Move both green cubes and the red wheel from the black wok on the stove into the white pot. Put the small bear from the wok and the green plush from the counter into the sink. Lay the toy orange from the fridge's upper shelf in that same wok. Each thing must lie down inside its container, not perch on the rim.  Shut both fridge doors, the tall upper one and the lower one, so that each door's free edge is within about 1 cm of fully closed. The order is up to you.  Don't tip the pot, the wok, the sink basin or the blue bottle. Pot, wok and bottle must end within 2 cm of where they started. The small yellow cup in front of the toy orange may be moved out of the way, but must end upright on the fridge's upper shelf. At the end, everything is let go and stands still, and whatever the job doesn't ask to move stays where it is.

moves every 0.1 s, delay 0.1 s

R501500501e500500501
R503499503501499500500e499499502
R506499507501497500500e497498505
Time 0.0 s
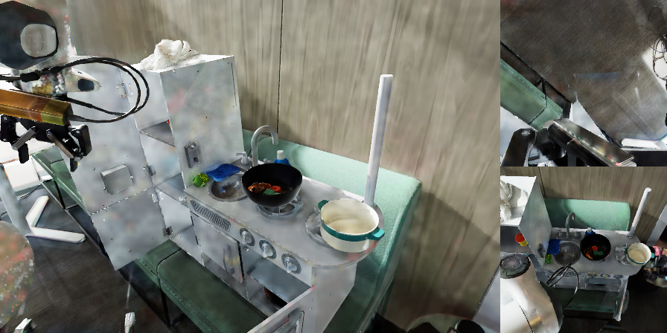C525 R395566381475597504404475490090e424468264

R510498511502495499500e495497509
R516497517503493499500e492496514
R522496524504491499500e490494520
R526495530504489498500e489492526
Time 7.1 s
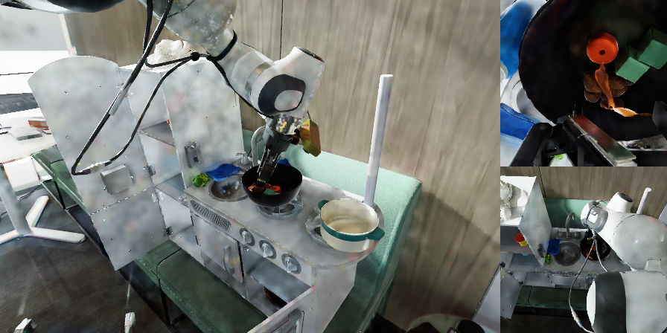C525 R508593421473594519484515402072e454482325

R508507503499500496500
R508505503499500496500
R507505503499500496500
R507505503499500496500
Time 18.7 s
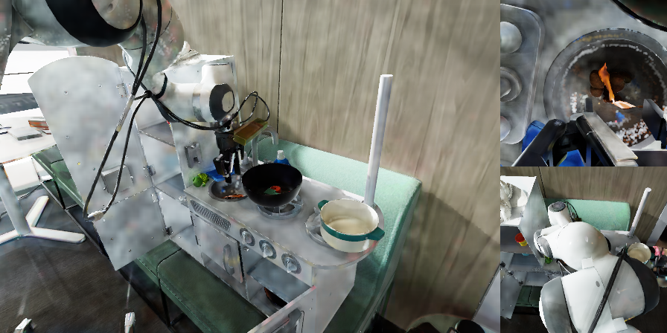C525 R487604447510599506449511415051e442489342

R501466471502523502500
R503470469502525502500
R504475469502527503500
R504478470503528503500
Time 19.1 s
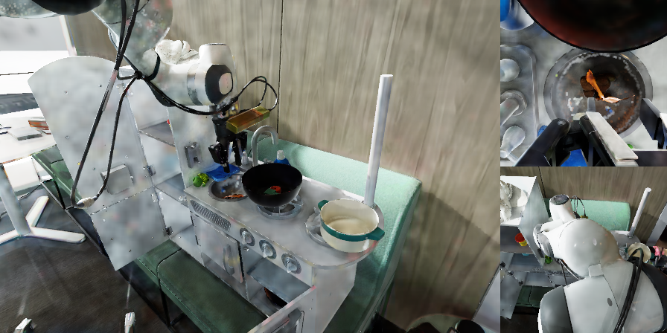C525 R488593440510599506431511428049e439482335

R507480472503528503500
R509482474503528502500
R514484477503528502500
R517487479503528503500
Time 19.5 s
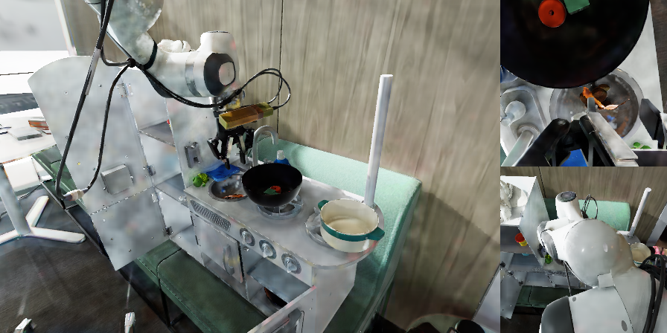C525 R491587432510599506414512451049e437477329

R522490483503528503500
R526493485503528503500
R532497489503528503500
R536500492503527503500
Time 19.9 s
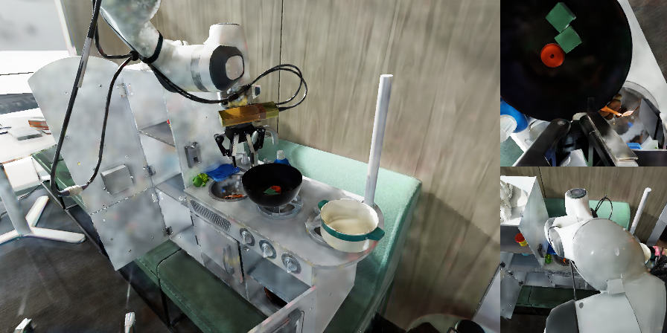C525 R497584426510599506403511478049e437475325

R528501496502519502500
R529502500502517502500
R528503504502516501500
R529503507502516501500
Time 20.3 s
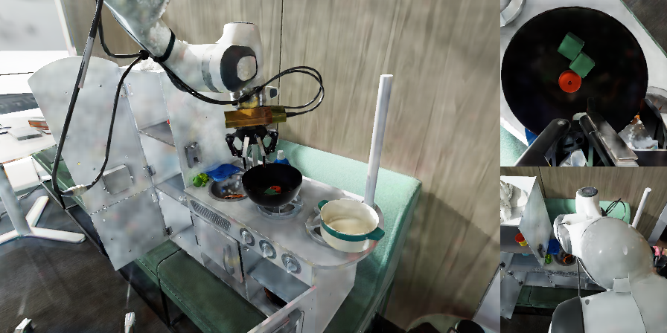C525 R505583422509599506400510499049e438475325

R528504508501513501500
R526505509501511501500
R524505510501510501500
R522505510501508501500
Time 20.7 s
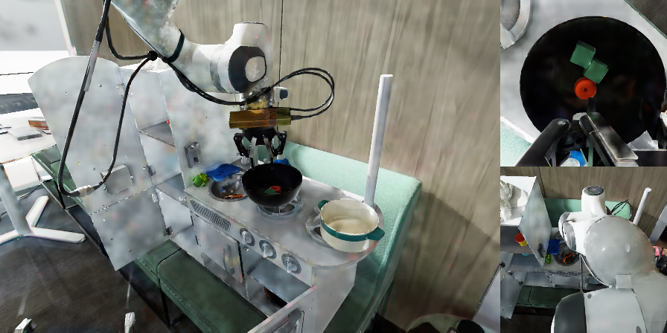C525 R510583421510599506401509512049e439476325

R520504510501508501500
R520504509500507501500
R520503509500507501500
R520503509500506501500
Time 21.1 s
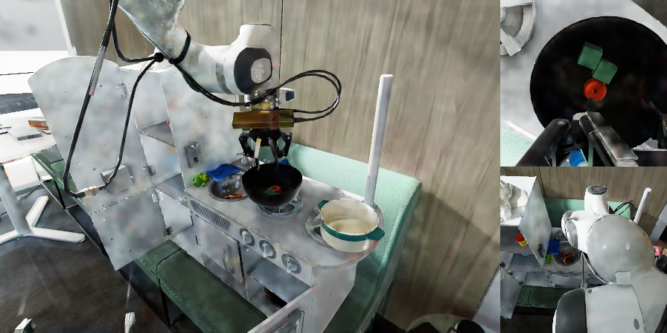C525 R513584421509599506402508520049e441477327

R517503509500505501500
R514503509500503500500
R511503510
R510503510
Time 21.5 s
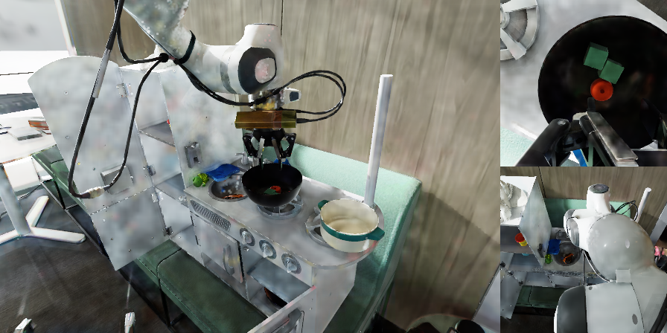C525 R515584421509599506403508523049e441478327

R510503510
R510503510
R509503509
R507502507
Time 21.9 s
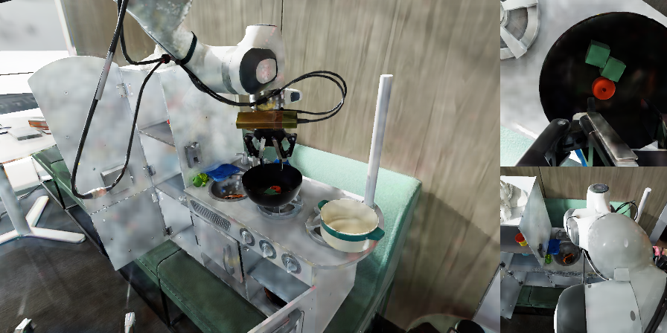C525 R516585422509599506403508524049e442478328

R504500504
R502499502
R499498500
R498498499
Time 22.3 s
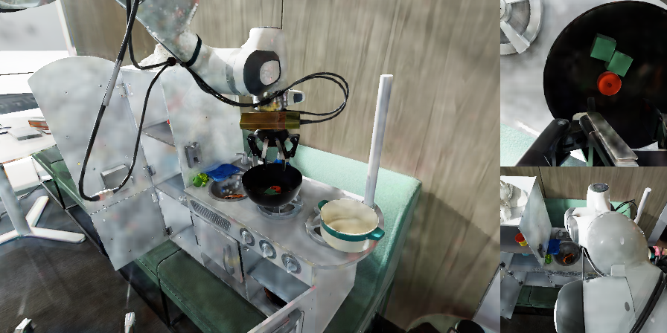C525 R518585424510599506403508524049e443480331

R498498498
R498499498
R499499498
R499499498
R499499498
R498499498
R498499498
R498499498
R498499498
R498499498
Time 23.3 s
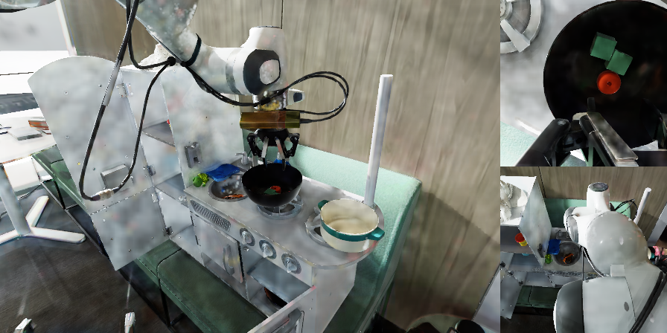C525 R518585424510599506403508524049e443480331

R498500498
R499500498
R499501498
hold
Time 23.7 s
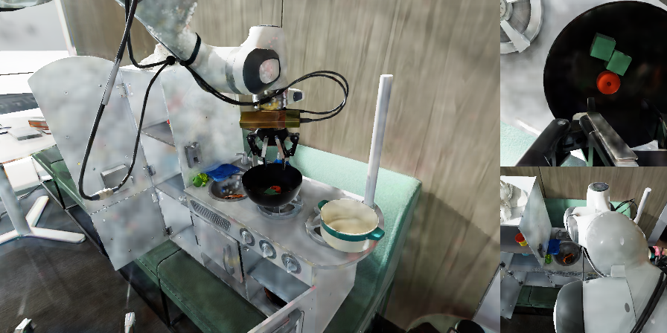C525 R518585423510599506403508524049e443480330

hold
hold
hold
hold
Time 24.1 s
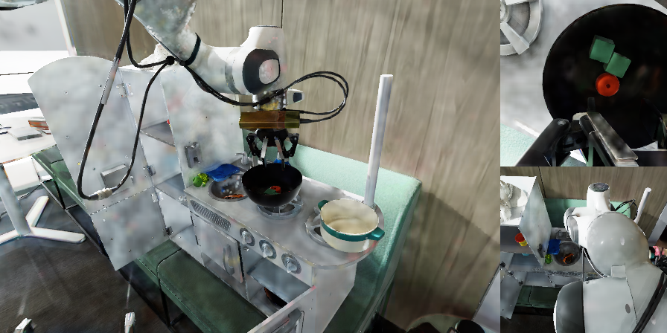C525 R517585423509599506403508524049e443480330

R501513502
R502526502
R503535503
R506539506
R507538508
R508527509
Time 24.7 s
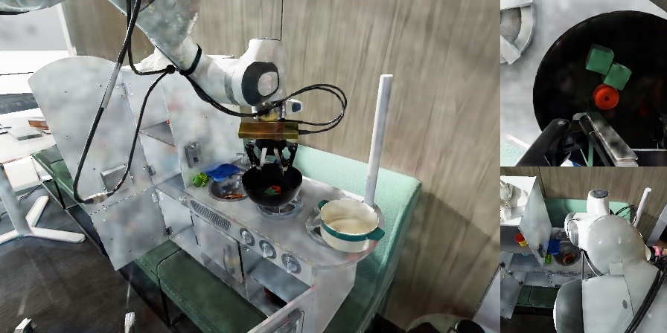C525 R517592422508600505403507524049e443481332

R507517509
R507508508
R506504508
R506503508
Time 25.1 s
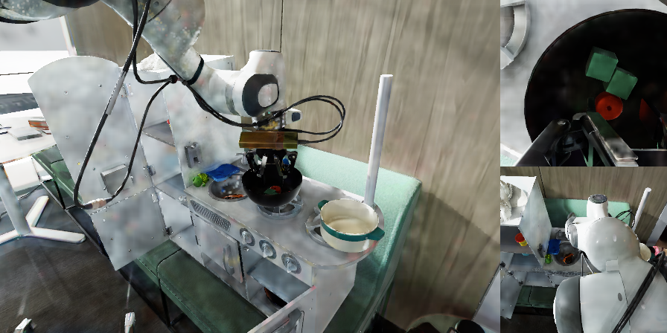C525 R517597422508600504403507524049e444483334

R506503508
R505504507
R505509506
R504513505
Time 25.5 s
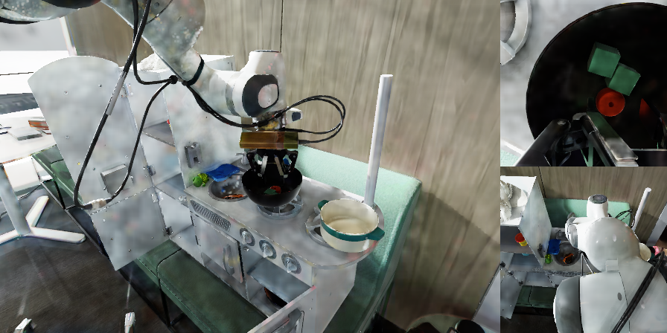C525 R518597423510599506403508524049e444483334

R504514505
R503511504
R502509505
R502507505
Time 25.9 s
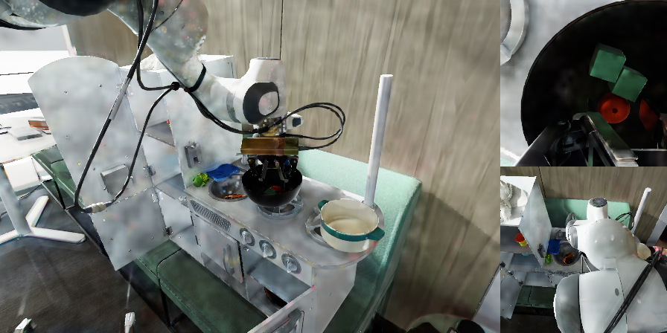C525 R518601423510599506403508524049e445484336

R502508505
R503508505
R503508505
R502505504
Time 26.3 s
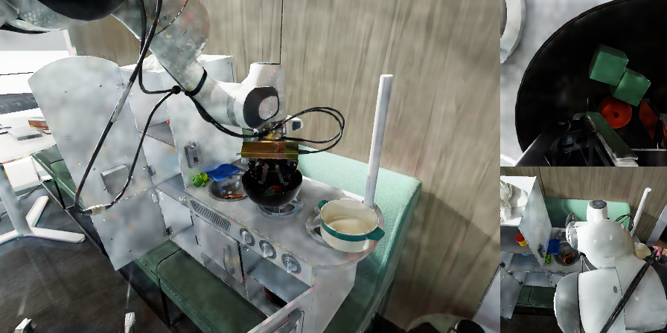C525 R518603423510599506403508524049e446485336

R502503504
R501500504
R501499504
R501499504
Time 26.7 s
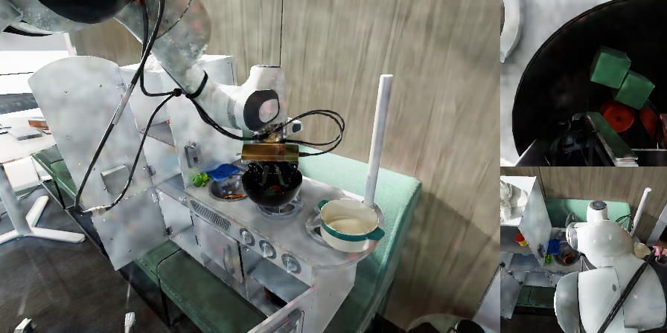C525 R519605423510599506403508524049e446486337

R501499504
R501500503501500501460
R501500502500500501460
R501501501500500501460
R500500500500500500464
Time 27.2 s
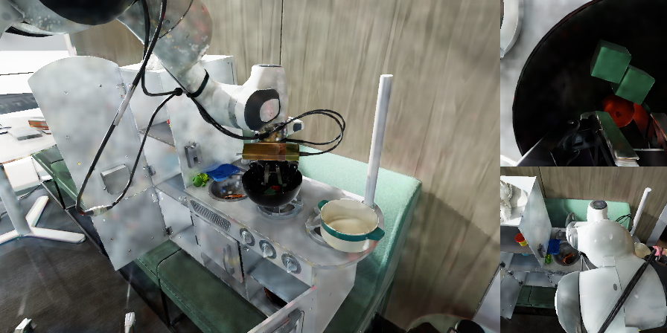C525 R519604424509599507403508524034e447486337

R499501500499500500468
R499501499499500500468
R499501499499500500468
hold
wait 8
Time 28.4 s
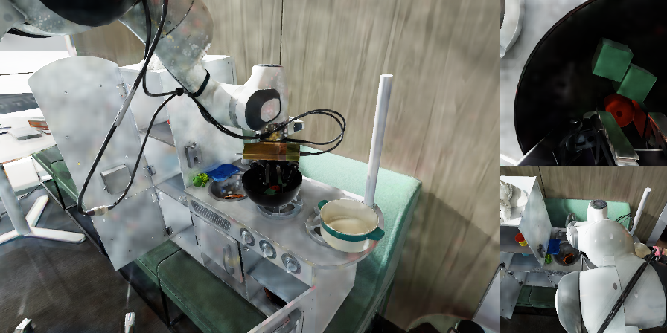C525 R519604425509599507403507524032e447486337

hold
R498486498500499500490
R497472497500497500490
R497457496501496500490
R497445494502495499490
R501439488502493499490
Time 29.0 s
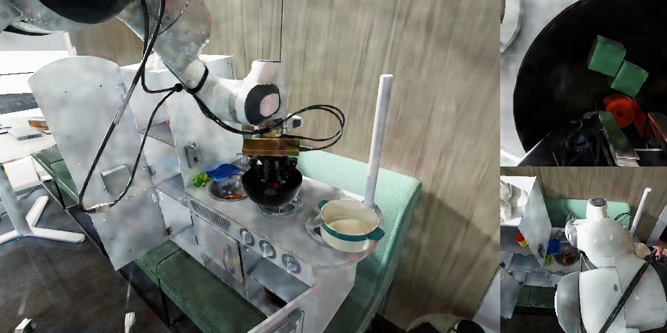C525 R518600425508599506403507522032e446485336

R504439481502492498490
R513449471503490498490
R520460462503489498490
R526474454503489499490
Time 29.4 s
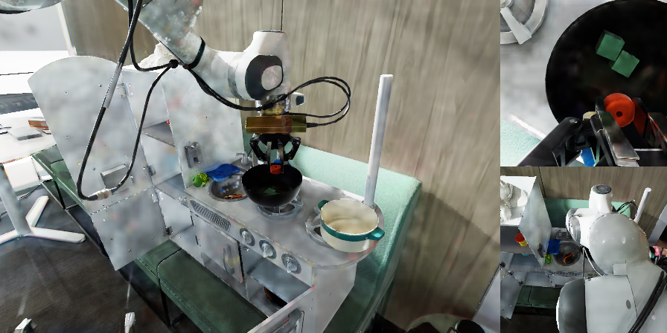C525 R520586423509599509401507514032e444480330

R527483451503489499490
R525488452503489500490
R523489455505488500490
R522489457506488500490
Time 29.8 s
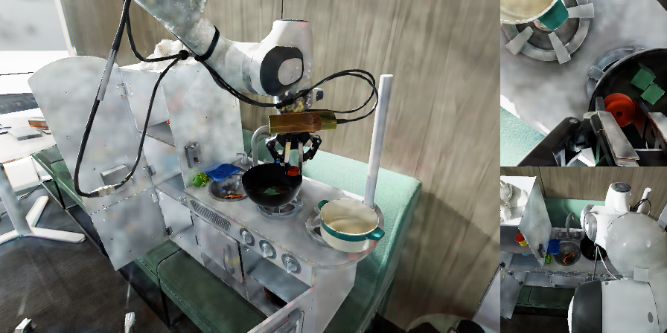C525 R530582410508599509400508503032e446477324

R523488458506489499490
R524487459507489499490
R525487460507489498490
R525487460507489498490
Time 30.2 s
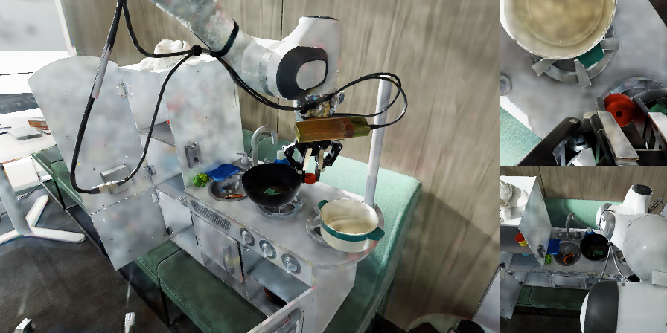C525 R539581399506599512401507492032e448476320

R526488460507489498490
R526489460507489498490
R526491460506489498490
R523501466506490498490
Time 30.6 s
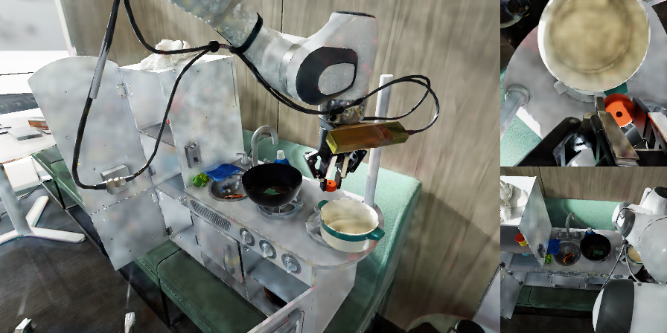C525 R548580387505599516402508480032e450476316

R521510472505491499490
R513524486505494499490
R509533497504497499490
R506528503503499498490
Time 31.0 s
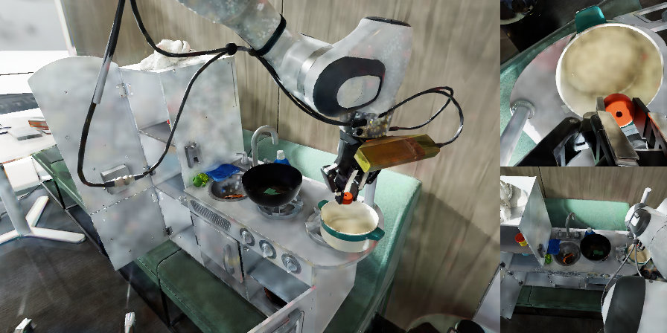C525 R553584379503598519404508472032e453476315

R505517504503500497490
R505504503504500497490
R505495503504500497490
R505491502504501496490
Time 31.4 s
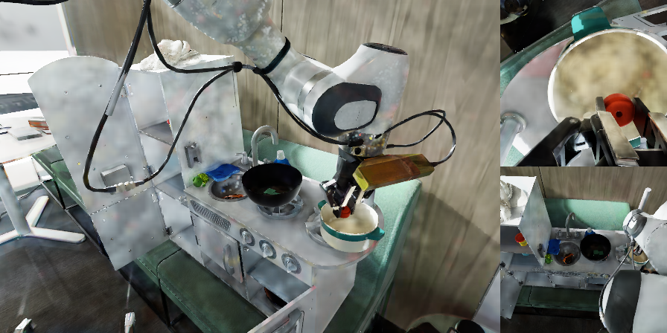C525 R553592380501598518404506471032e456479318

R506491502504501496490
R505491502504501496490
R503501502504501498490
R500510502
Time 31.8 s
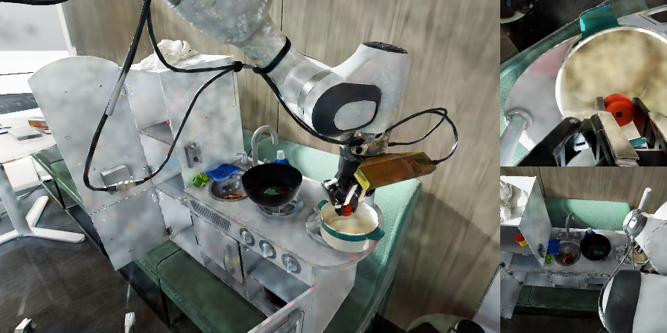C525 R555591381504598520405509472032e456479318

R499517501
R499517500
R500517501
R501516501
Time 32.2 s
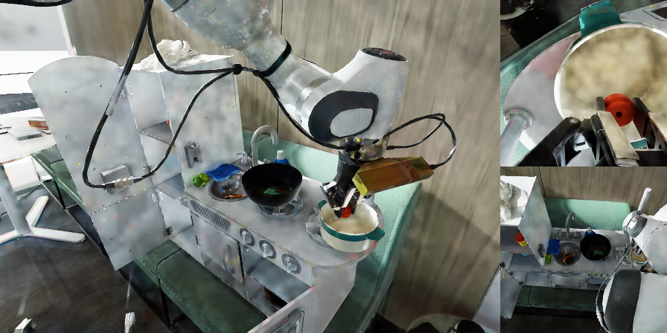C525 R555593382504598521404510472032e456479318

R502515501
R502515501
R502515501
R502515501
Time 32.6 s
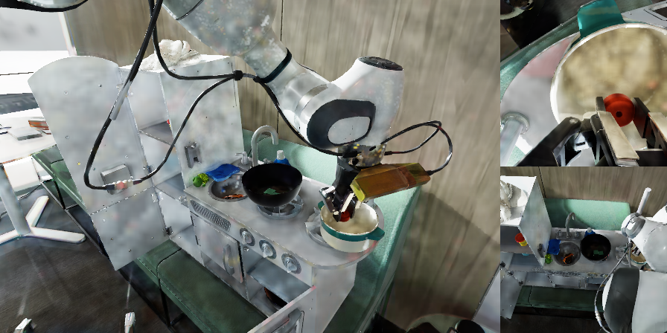C525 R555596382504598521404510472032e457481319

R502514501
R502511500
R502508500
R502505499
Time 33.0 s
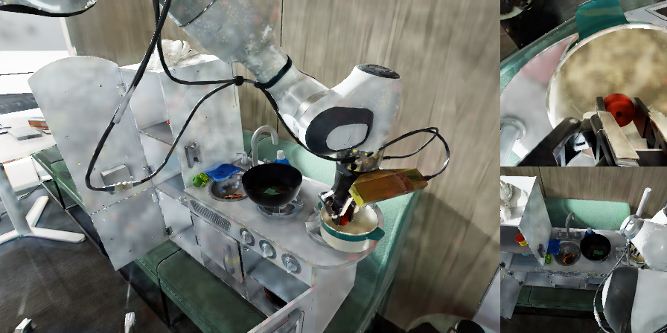C525 R555599383504598521404510472032e458482320

R502504499
R502503499500500499514
R501503499500500499510
R500502500500500500510
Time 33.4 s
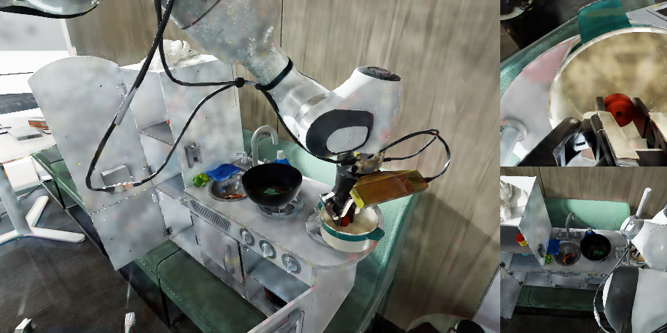C525 R555600383504598522404510472035e459482320

hold
hold
hold
hold
